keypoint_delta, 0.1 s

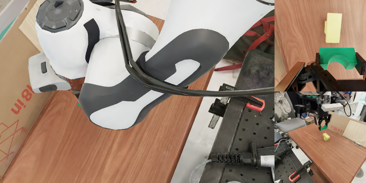R -92 773 367, 5 100 7, 85 -1 -53, 61. Camera 863, 0 89 46, 100 0 0

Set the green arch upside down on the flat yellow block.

R532481531497496431430498472
